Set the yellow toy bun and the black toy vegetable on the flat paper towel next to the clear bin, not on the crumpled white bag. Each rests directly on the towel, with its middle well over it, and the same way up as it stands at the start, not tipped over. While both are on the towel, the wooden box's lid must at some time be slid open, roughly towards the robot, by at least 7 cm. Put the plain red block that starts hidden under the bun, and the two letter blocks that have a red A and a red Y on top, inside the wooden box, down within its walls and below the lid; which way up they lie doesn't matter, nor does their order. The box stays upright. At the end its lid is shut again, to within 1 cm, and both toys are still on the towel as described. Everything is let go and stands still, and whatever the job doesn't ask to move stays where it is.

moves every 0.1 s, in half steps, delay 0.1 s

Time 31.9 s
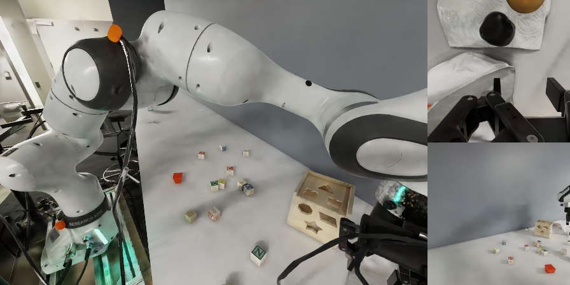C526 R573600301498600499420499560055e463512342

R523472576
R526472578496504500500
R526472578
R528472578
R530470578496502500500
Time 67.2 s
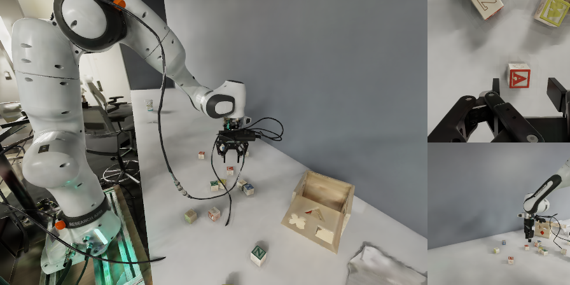C526 R518614420496600500400496501058e431485373

R501500512497504492500
R499500512497504492500
R501500512499504492500
R505498510499504492500
R509496505499504492500
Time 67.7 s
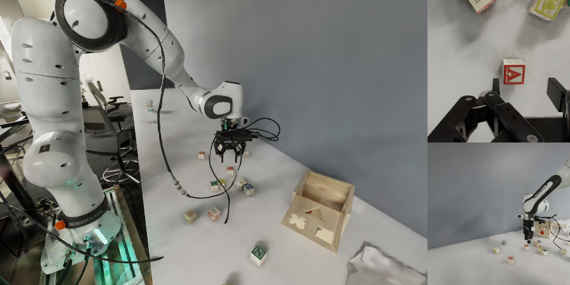C526 R515615422496600500400496501058e431485373

R510494503497506492500
R512494501497506492500
R512494501497504492500
R512494501499504492500
R510494499499504494500
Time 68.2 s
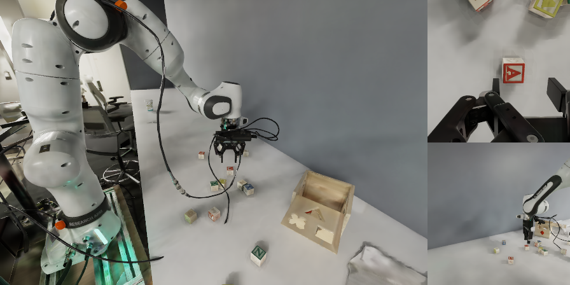C526 R516615423498600500400498502058e430485374

R506494497
R504496496
R504498496
hold
hold
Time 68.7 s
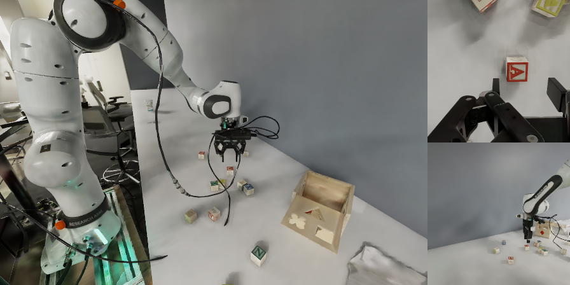C526 R517614423500600500400500503058e430484373

hold
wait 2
R500522502
R502542502
R502562502
R504578504
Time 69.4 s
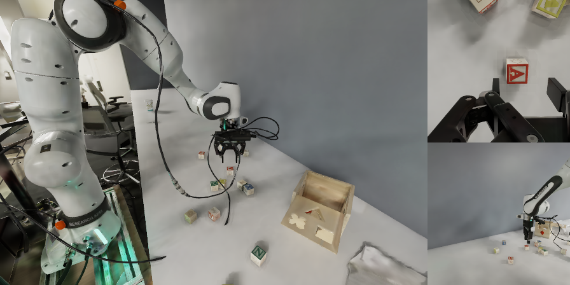C526 R516617422500600500400500503058e431485374

R504576504
R507570505
R507548505
R509528507
R509514507500498502460
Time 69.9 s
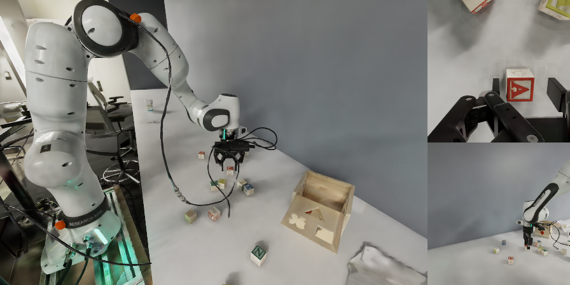C526 R516627422500600499400500503058e435488377

R509506507500498502460
R509506507500498500460
R509504507500498500460
R509504507500498502465
R509506505500498502470
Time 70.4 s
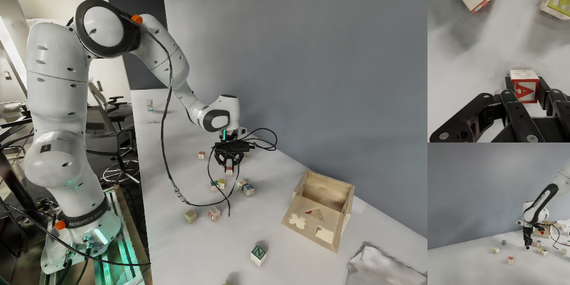C526 R516627422500600499400500503030e435489377

R506482503500498502470
R506458499500498502470
R511434485
R517416472
R528410453
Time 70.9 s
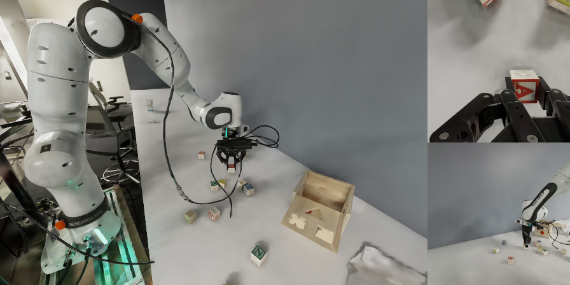C526 R519623423501600499400501502030e435488376

R534412438500498502490
R539424430
R543434427500496502490
R545444427
R545448429500496504490
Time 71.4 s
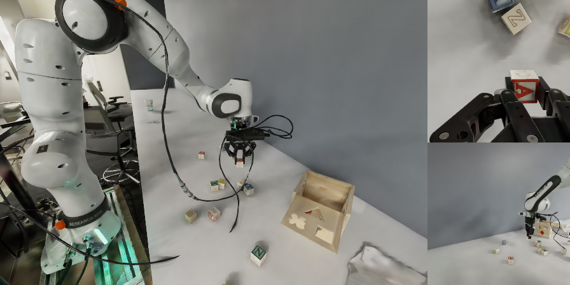C526 R529610412501600499400501501030e433486372

R546450431500496504490
R548448433500496504490
R548450435502496504490
R550450435502496504490
R552454437502496504490
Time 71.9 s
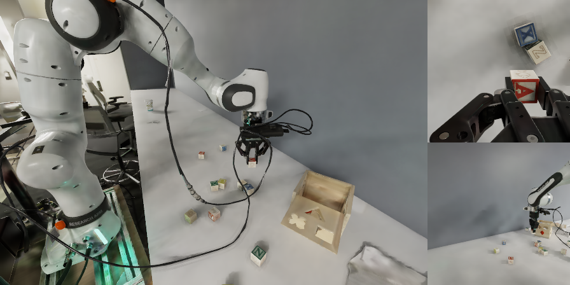C526 R539602399501600498400501498030e435486368

R552456439502496504490
R555460440504496504490
R557460442505496506490
R559462442505496506490
R559460442505496506490
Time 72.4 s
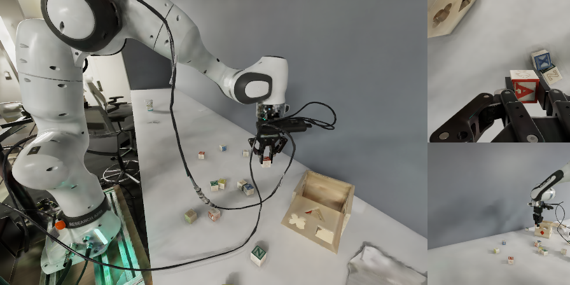C526 R549594388502600498400501496030e437487366

R561462444504496504490
R561462444504496504490
R563468442504496504490
R564472440504496504490
R566482437504496504490
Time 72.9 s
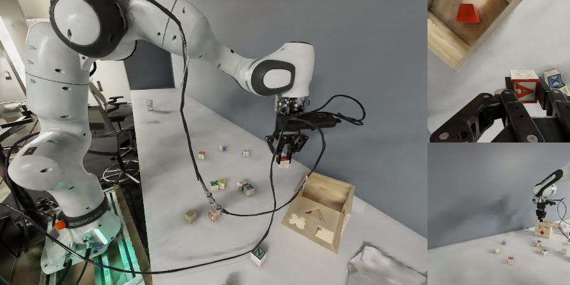C526 R560587376501600497400501493030e443490364

R568490437504496504490
R570500437504498504490
R571504441504498504490
R554506459506498503490
R549506465506498503490
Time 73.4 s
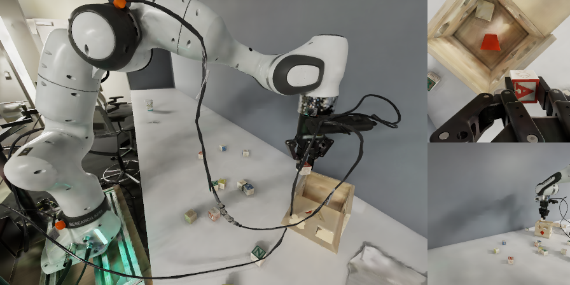C526 R572585362501600497400501491030e452497362

R543506470506498503490
R539502472506498503490
R536502474506498501490
R525500484
R521502488
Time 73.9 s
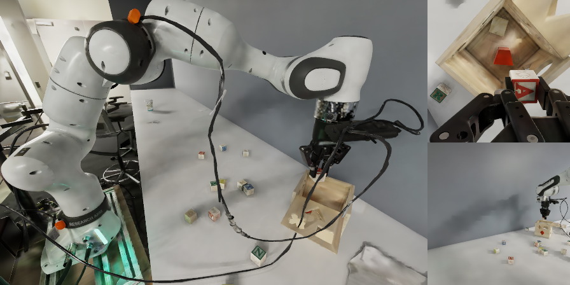C526 R578587356501600497400500490030e458503360

R515500490
R515500490506500503490
R515500489506500503490
R517500488506500501490
R517502488
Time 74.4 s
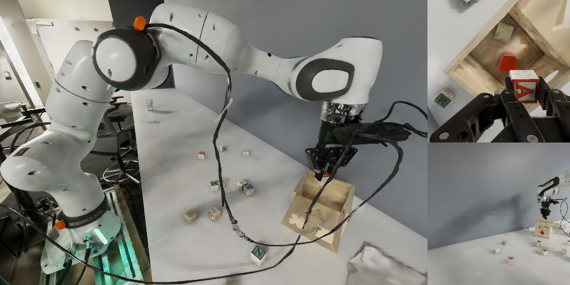C526 R580587354500600497401500490030e460506359

R513500491506500501490
R508500495506500501490
R504498500506500501490
R502496502506500501490
R500496504506500503490
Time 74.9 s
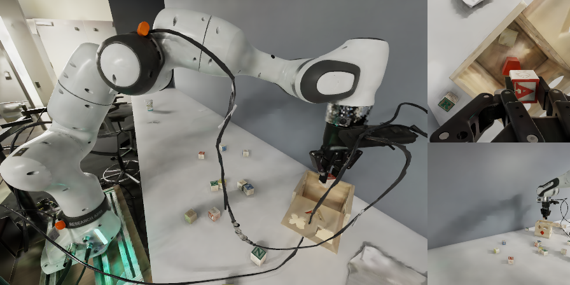C526 R582588353501600497401500490030e462508358

R500496502506500503490
hold
hold
hold
hold
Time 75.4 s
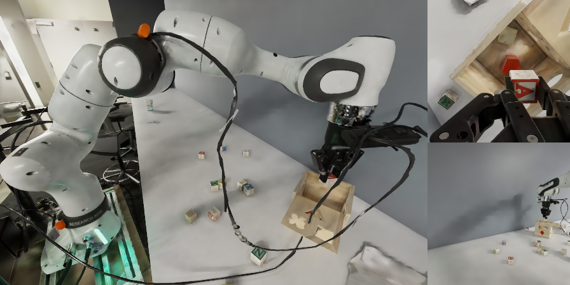C526 R582587352499600499401499490030e463509358

R498500504
R498500504
hold
hold
hold
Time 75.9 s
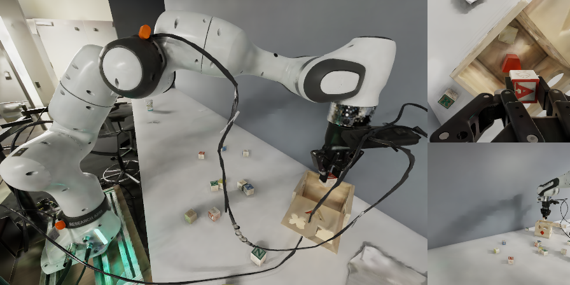C526 R583588353499600500401499490030e463510358

hold
R497518506
R495536513
R493560515
R495578511500502498490
R497588506
R498588502
R498564502
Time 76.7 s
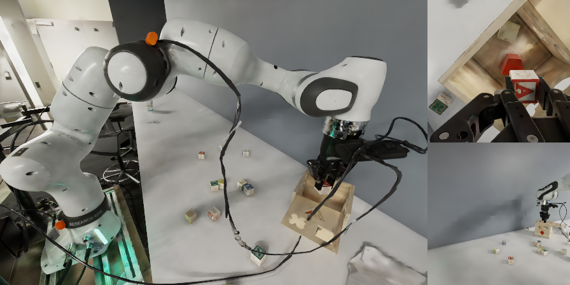C526 R582598355498600500401498489030e464512358

R498554502
R498544502
R498540504
R498536504
R498528502
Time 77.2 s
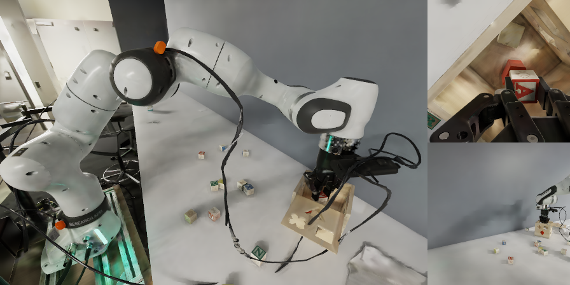C526 R582608355498600500401498489030e466514359

R498524502
R498522502
R498522502
R498524502
R498526502
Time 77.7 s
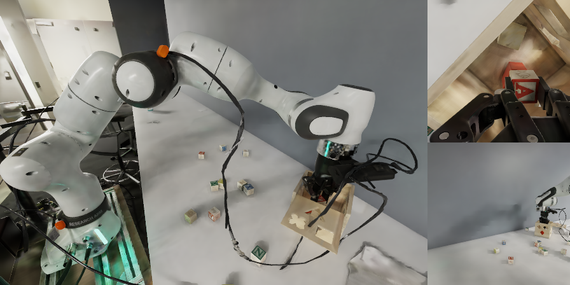C526 R582612355498600500401498489030e466515359

R498522502
R498516502
R500510502
R500504502
hold
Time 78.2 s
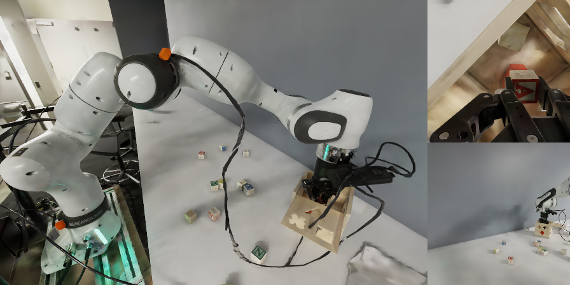C526 R582614355499600500401499489030e467516359

R496500502500504498516
R494498503500502498516
R494494503500502500516
R492494501500500500509
R494492501
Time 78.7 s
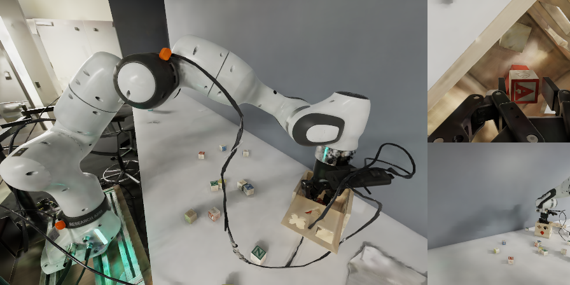C526 R582615355500600500400500491046e466515359

R496494500
hold
hold
hold
hold
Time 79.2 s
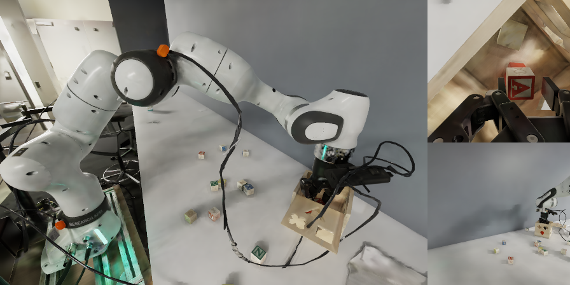C526 R582614355500600500400500491046e465514359

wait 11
R502478500
R502454500
R502426500
R498402502
R492388503
R488384503
R474400519498502504500
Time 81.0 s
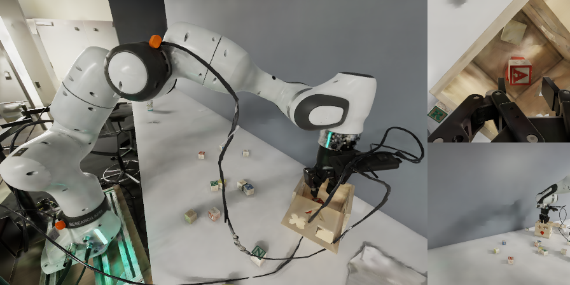C526 R583602355502600501400502490046e464511359

R459416532496502504500
R442446548496504504512
R425470559494506505512
R414490563495506507509
R409502561496506504500
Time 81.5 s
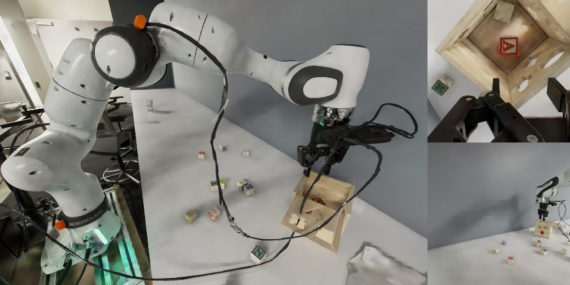C526 R576590365500600501400501492058e457503361

R411506559496506502500
R411508557496506500500
R411506557496506500500
R411504561496508498500
R413504561496508498500
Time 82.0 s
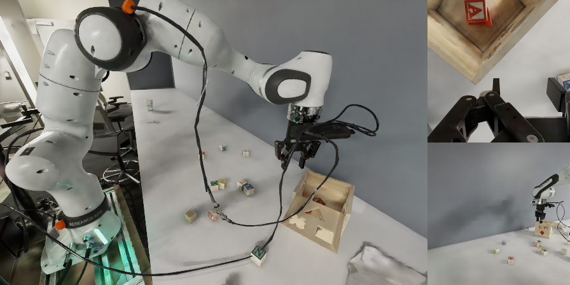C526 R564593378499600501400499495057e449495365

R414504563498506498500
R414502563498506498500
R416502562498506498500
R418502562496506498500
R420502562496506498500
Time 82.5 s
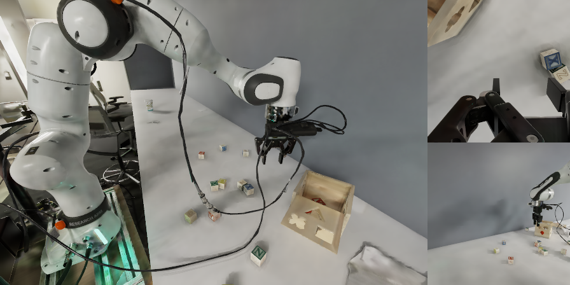C526 R550596391499600501400499499057e441489367

R420502562496508498500
R422502562498508496500
R421502560498508496500
R423502560498506496500
R423502560496506496500
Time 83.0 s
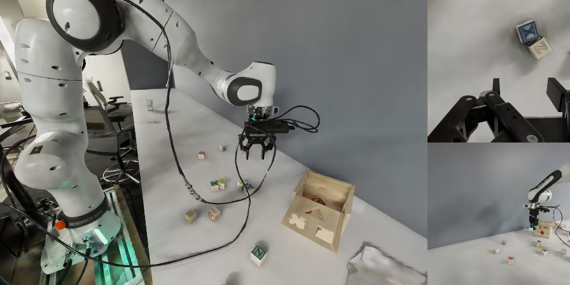C526 R537599404498600501400498503057e434486369

R425500559496506496500
R426500561496506496500
R426500561498506496500
R427502559498506496500
R427502559498508496500
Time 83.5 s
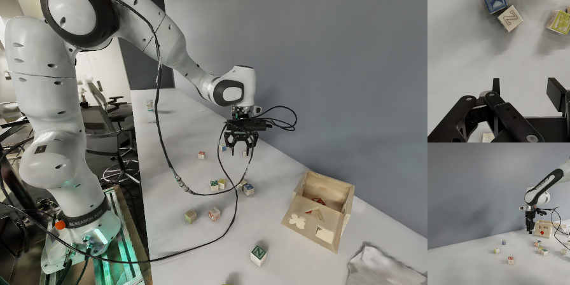C526 R524602417498600501400498507057e429483370

R429502559498508496500
R429502559496506496500
R432502561496506496500
R432504561498506496500
R434506561498506496500
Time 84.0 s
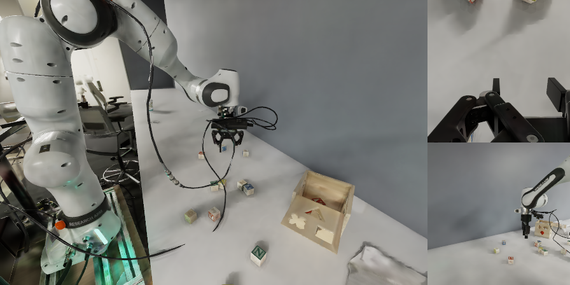C526 R512605430498600501401498511057e426482372

R433506559498506496500
R435508559498506496500
R436508560497506494500
R436510560497504494500
R436510562497504494500
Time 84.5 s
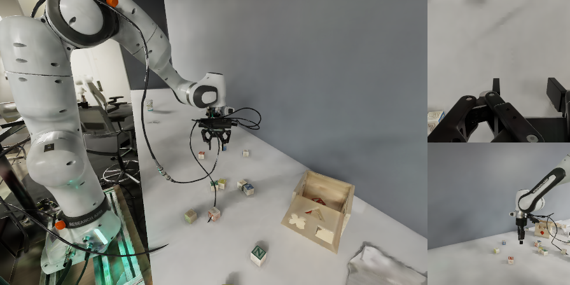C526 R499609443498600501401498514057e423482375

R438514562498504496500
R442514560498504496500
R462512544
R470512539
R475512535
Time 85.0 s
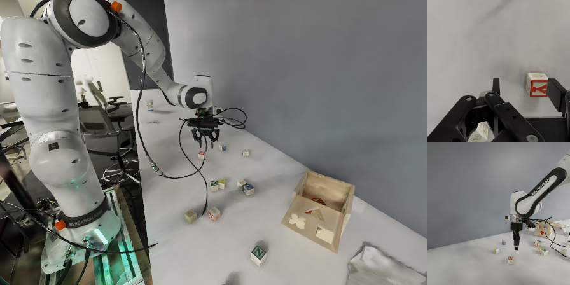C526 R488612453498600501401498516057e422482378

R475510535498502496500
R477510534
R486506525
R490504521
R494502519
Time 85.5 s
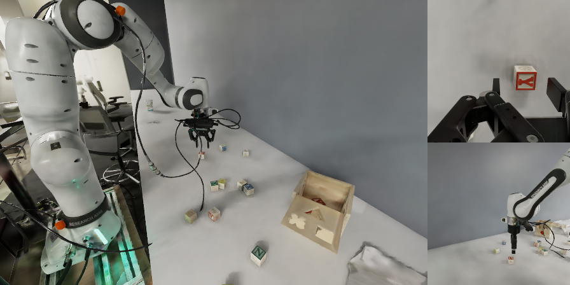C526 R483614458498600501401498517057e422483380

R494502521
R492502523
R492502523
R492502523
R496500520
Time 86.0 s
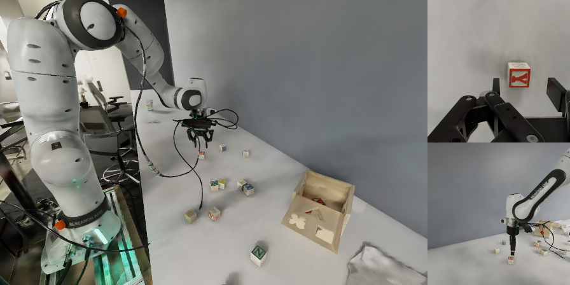C526 R481615459499600501402498517057e422483381

R500500516
R503498514
R505496512
R507496511
R507496511
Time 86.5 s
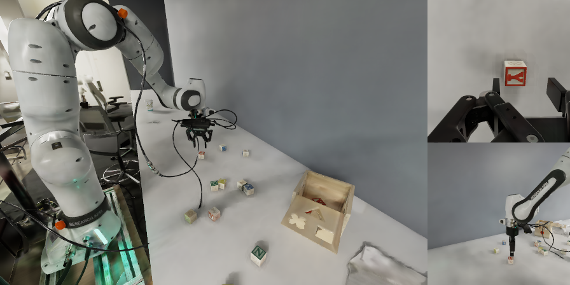C526 R480615460499600500402499517057e422484381

R505496512
R505498508
R504500504
hold
hold
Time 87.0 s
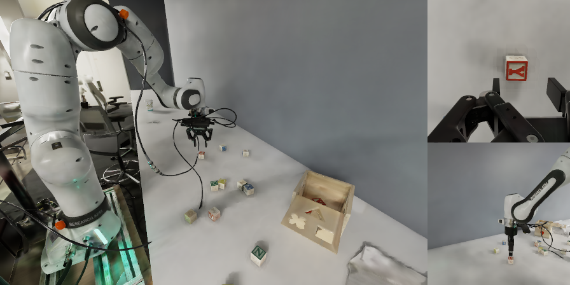C526 R481615462500600500401500517057e422484382

R502500496
R499498494
R500498496
R498498496
R498498498
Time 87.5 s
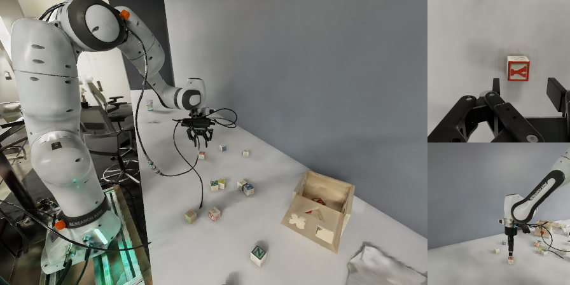C526 R481615462500600500402500517057e423484382

hold
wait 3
R500518498500502500500
R502538498
R502560498
R504576500500504500500
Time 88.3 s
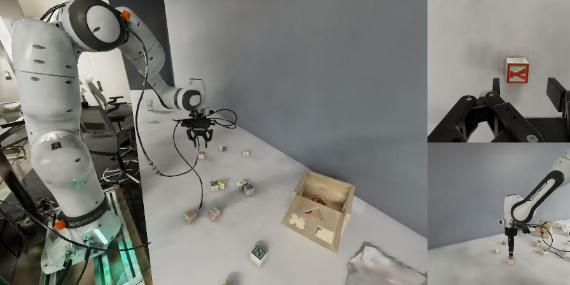C526 R481617461499600499402500517057e424485383

R504574502
R504568502
R506544503
R506524503
R509510505504502496460
